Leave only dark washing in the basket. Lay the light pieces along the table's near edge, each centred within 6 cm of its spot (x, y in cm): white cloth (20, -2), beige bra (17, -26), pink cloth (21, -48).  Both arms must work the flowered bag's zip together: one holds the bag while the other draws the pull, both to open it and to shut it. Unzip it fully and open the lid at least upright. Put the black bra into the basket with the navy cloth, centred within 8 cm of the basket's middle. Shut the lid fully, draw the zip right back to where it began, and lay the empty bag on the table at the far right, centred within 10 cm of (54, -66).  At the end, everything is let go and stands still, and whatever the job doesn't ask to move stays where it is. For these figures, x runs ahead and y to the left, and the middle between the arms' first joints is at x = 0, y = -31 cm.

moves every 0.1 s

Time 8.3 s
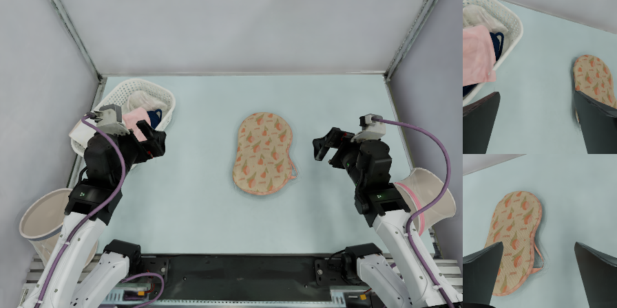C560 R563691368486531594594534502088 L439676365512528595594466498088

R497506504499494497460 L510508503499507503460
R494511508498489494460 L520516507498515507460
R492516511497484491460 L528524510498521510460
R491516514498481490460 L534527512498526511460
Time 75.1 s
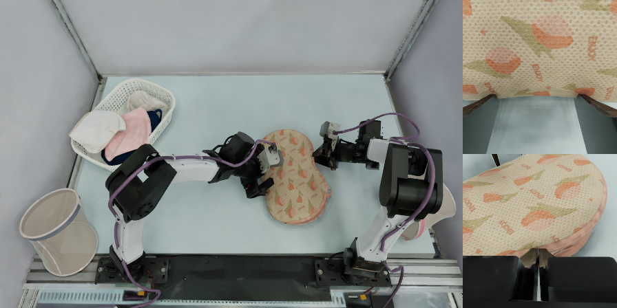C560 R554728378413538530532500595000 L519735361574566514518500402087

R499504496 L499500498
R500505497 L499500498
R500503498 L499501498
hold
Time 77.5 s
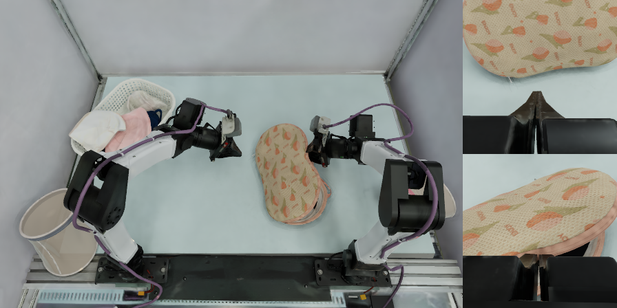C560 R546719375412539528532502595000 L501706369591542502502501400000

R488476501 L515467507497509494500
R488477502 L520475508495508496500
R485474502 L514491505494506499500
R482471503 L506504500493503501500
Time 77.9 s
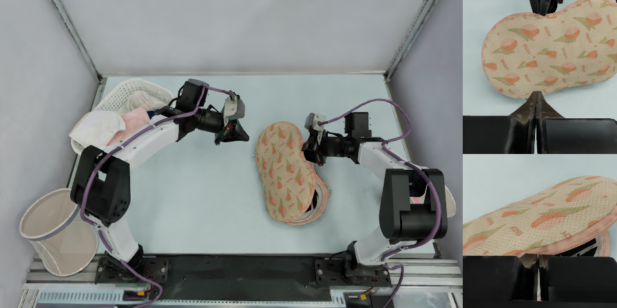C560 R541714373412539527531504595000 L507693374594534496495504400000

R478470503 L500511494493502502500
R475469504503501500500 L499511495495501502500
R474471505503502500500 L499510497495501502500
R473472506503503500500 L499511497496500502500
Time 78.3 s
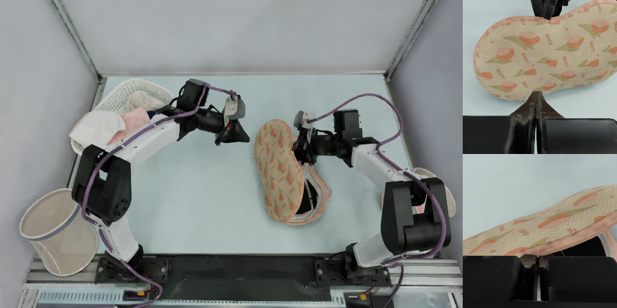C560 R532709370412540525529505595000 L507694373594534494494501400000

R472474507504503500500 L499510498496500502500
R471474508505504500500 L499507499
R470476509505504501500 L499505499
R469477509506504501500 L499502500
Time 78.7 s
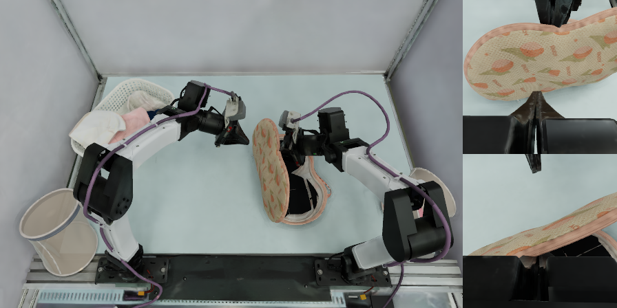C560 R522706368412541524528506596000 L506696373593536493494498400000

R479480512506504501500
R490481514506504501500
R513483519505507498540
R530484521503509495540
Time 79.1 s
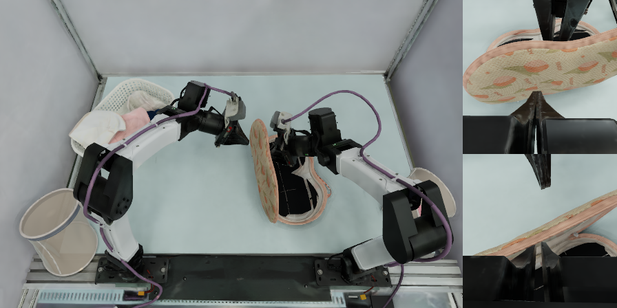C560 R518706367413542524529506596007 L506696373593536493494498400000

R544484523502510492540
R537485519503508493540
R534491511498508490540
R531499504493510488532
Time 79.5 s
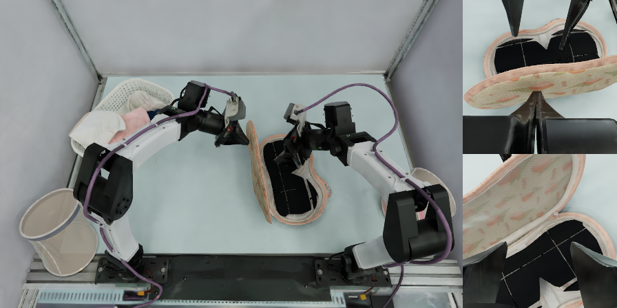C560 R529704372418548531539506592078 L506696373593536493494498400000

R529503502488513486510
R528505502485516485505
R523509500483518486500
R520511498481519486500
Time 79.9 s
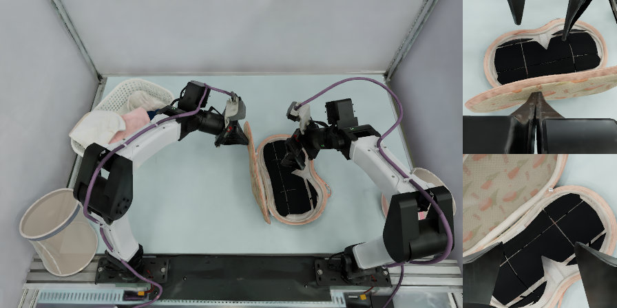C560 R536706371430563533552513585088 L506696373593536493494498400000

R516515497479520487500
R514516496478520487500
R512516496478520487500
R513514496479520487500
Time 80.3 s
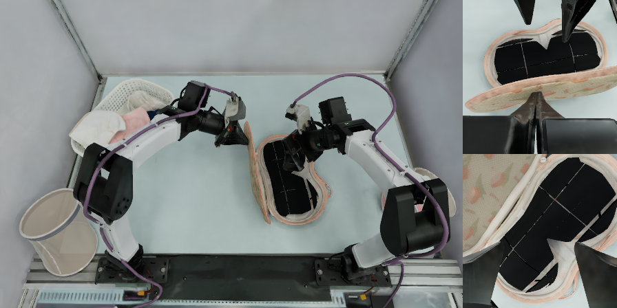C560 R539712368443577529567522571088 L506696373593536493494498400000

R513513496479521487500
R512513495479521487500
R512513495479521487500
R512514494479520486500
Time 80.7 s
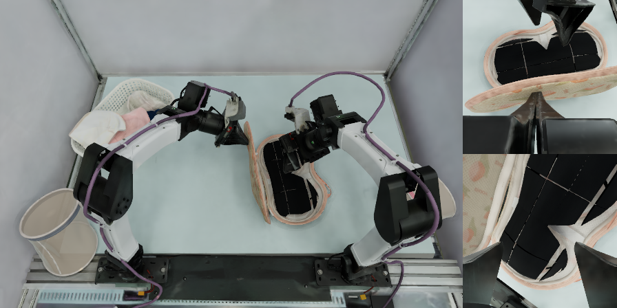C560 R542716365457588521580527553088 L506696373593536493494498400000

R510508497485515489500
R510507497486514490500
R509505497488513491500
R508505498488513491500
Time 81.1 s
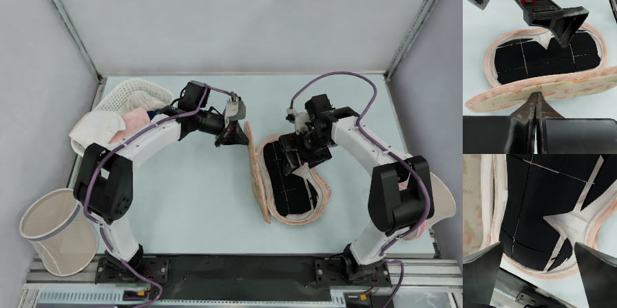C560 R544719363466593513588527540088 L506696373593536493493498400000

R506504499491509493500
R506504499491509493500
R506503499491509493500
R506504500490510493500
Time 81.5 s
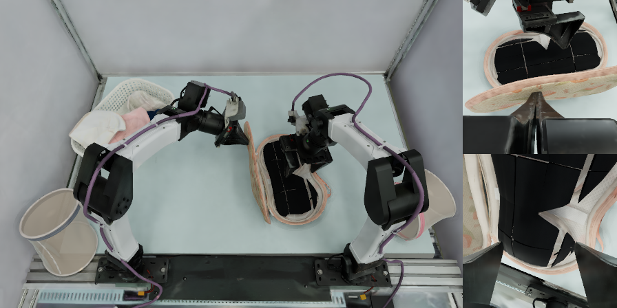C560 R545722362472596506593525529088 L506696373593536493493498400000

R506504499490509493500
R505502499492507494500
R504500501495504495500
R503497502497503496500
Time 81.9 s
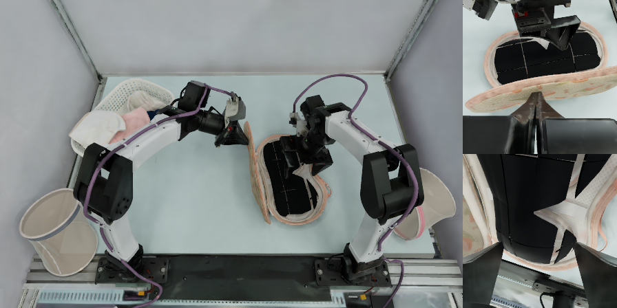C560 R546723361476597501595523521088 L506696373593536493493498400000

R503497504499501497500
R502497504499501497500
R502498504
R502498503
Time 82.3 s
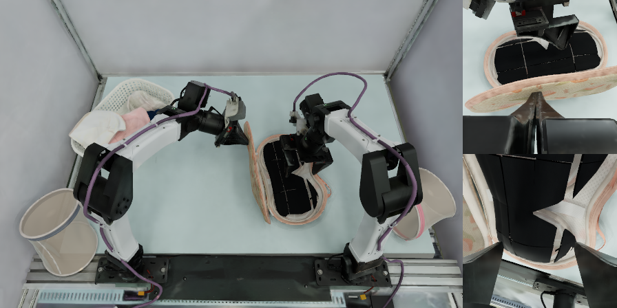C560 R546722362477597501595522521088 L506696373593536493493498400000

R502499501
hold
hold
hold
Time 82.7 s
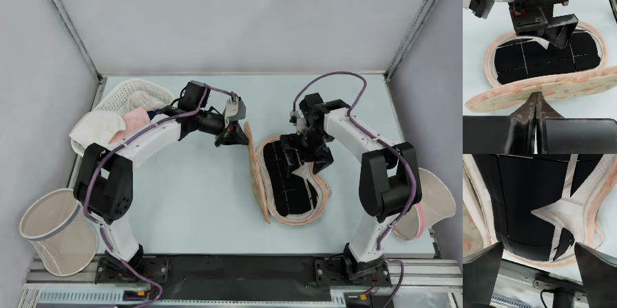C560 R546722362479598500596521520088 L506696373593536493493498400000

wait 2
R499508501
R499514501
R500519501
R500521500
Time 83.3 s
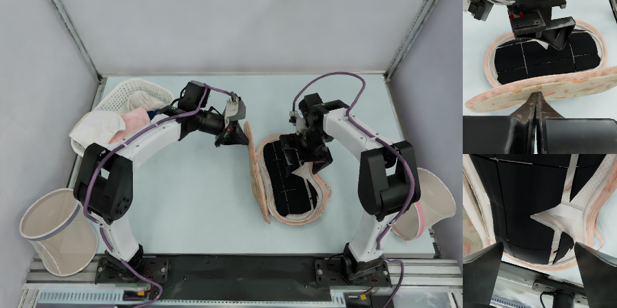C560 R546724362479598501596521520088 L506696373593536493493498400000

R500521497
R501520497
R500518498
R500518498
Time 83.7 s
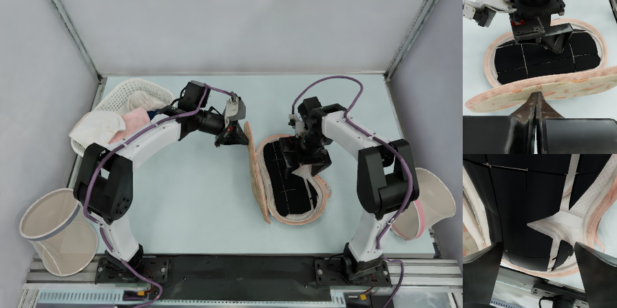C560 R546727363479598501596521520088 L506696373593536493493498400000

R501518497
R501516496
R501513496
R501510496
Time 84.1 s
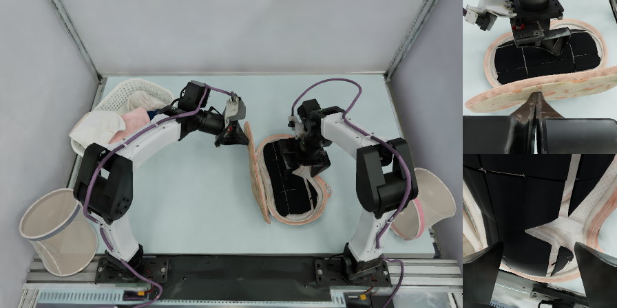C560 R546730363479598501596521520088 L506696373593536493493498400000

R501509496
R501509495
R501509495
R501507495
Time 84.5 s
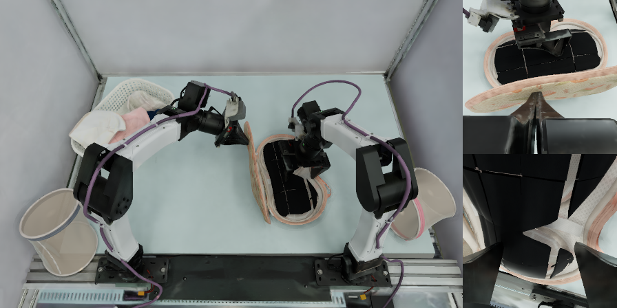C560 R546731362479598501596521520088 L506696373593536493493498400000

R500504498
hold
hold
hold
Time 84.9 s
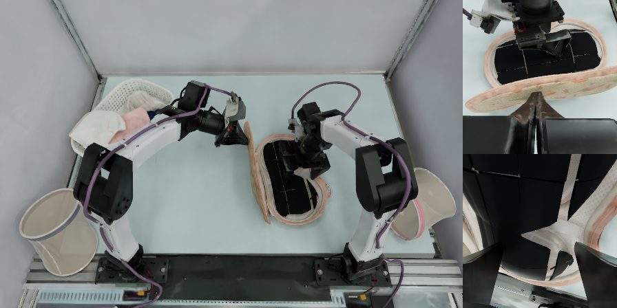C560 R546732362479598501596521520088 L506696373593536493493498400000

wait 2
R500503499
R500506499
R500507499
R500509500
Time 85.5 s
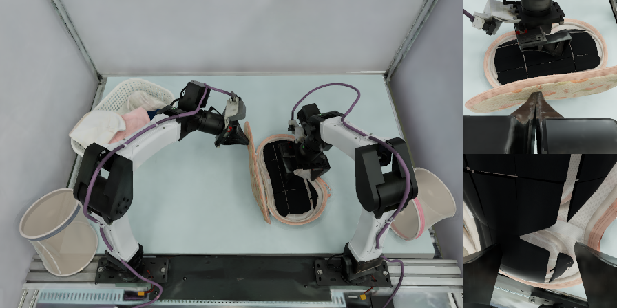C560 R546733361479598500596521520088 L506696373593536493493498400000

R499509501
R499509502
R499509502
R499510501
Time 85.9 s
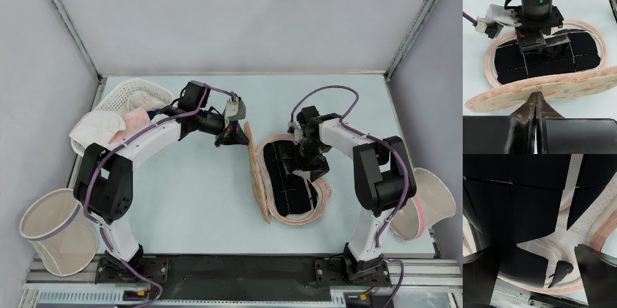C560 R546736361479598500596521520088 L506696373593536493493498400000

R499509501
R499509501
R499509502
R500510502
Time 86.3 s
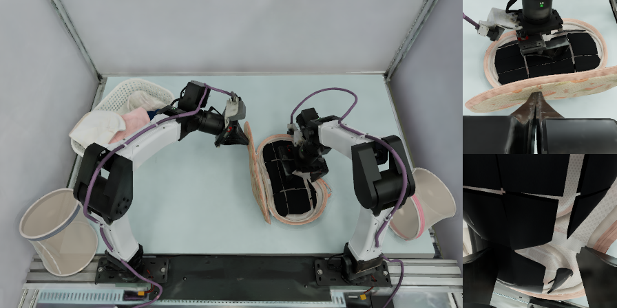C560 R546738361478598500596521520088 L506696373593536493493498400000

R500508501
R500500500
hold
R500499500
hold
R500497500
R500496500
R500496500
R500495500
R500494500
R500493500
R500492500
R500491500
R500490500
R500489501
R501491500
R501493500500500499500
R501493500500500499460
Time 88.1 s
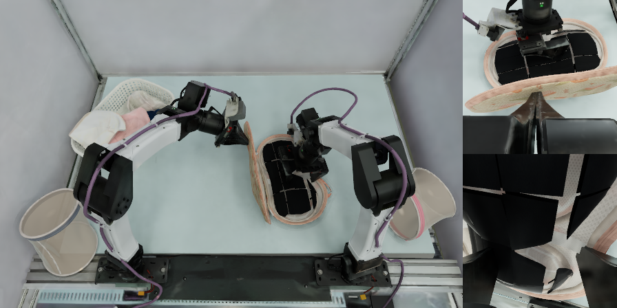C560 R546738361478598500596521520088 L506696373593536493493498400000

R501493500500500499460
R502493500500500499460
R507494501500499496460
R508494501500499496460
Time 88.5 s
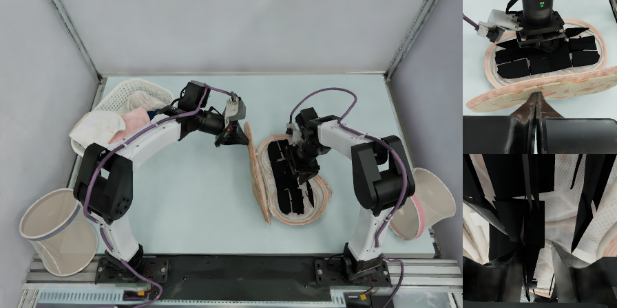C560 R544737361475597499595525519025 L506696373593536493493498400000

R510495501501499495470
R509498500500499496483
R508497500500499496484
R506497501501499497485
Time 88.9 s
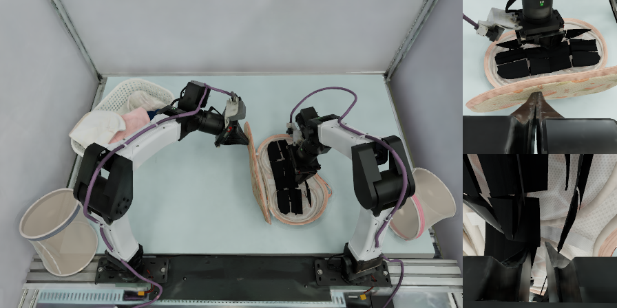C560 R545736361477597499595523520015 L506696373593536493493498400000

R504497501501499497486
R502498501
R501497502
R500497502
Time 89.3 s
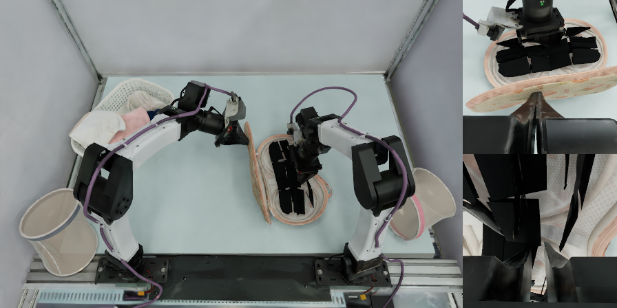C560 R547736361480598499596520520014 L506696373593536493493498400000

R498497502
R497498502
R496497502
R497498502
R497498502
R497498502
R497498501
R497498501
R498498501
R498498501
R498498500
R498498500
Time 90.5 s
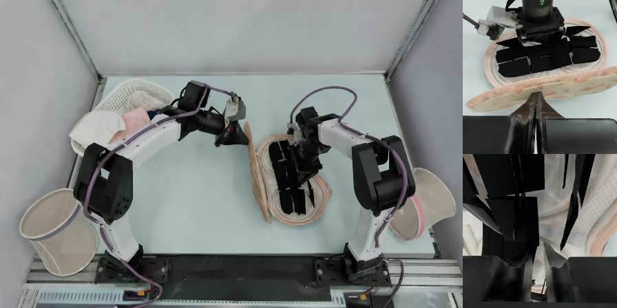C560 R547736361481598499596519521013 L506696373593536493493498400000

R498499500
hold
hold
hold
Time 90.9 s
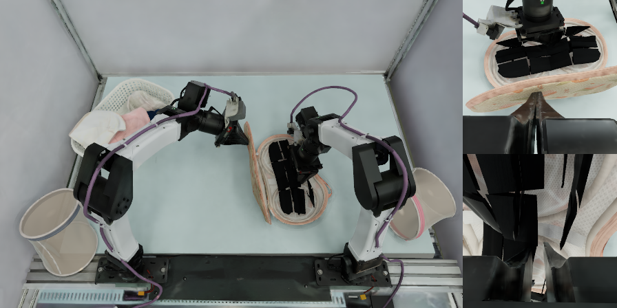C560 R547736361480598500596519521012 L506696373593536493493498400000

R499493500
R499486500
R499480500
R500476500
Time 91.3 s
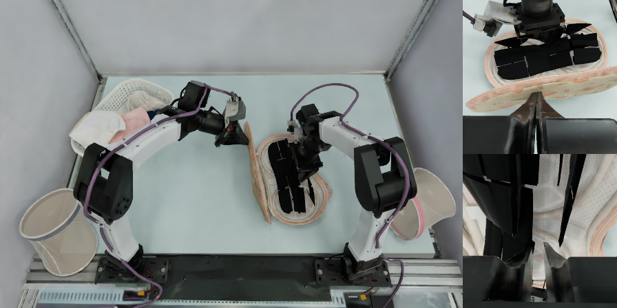C560 R546732361480598500596520521012 L506696373593536493493498400000

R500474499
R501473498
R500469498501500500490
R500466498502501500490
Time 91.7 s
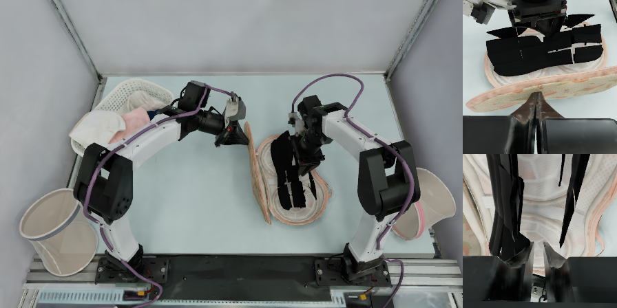C560 R546724363479598502596520521012 L506696373593536493493498400000

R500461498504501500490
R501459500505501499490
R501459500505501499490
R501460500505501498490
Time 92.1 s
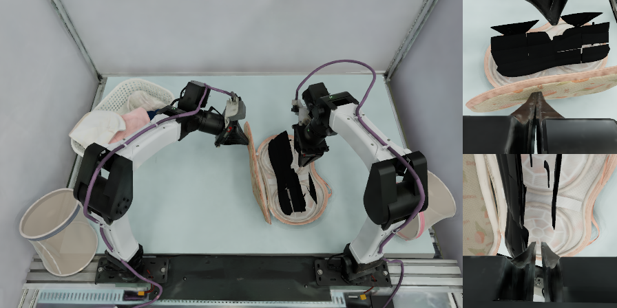C560 R545710364477597510595520522004 L506696373593536493493498400000

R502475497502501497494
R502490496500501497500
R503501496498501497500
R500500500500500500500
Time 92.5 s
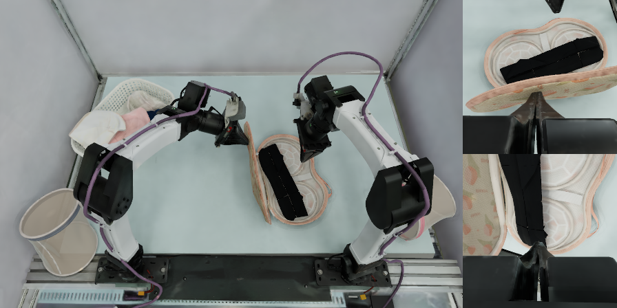C560 R545704364476596512595521522000 L506696373593536493493498400000

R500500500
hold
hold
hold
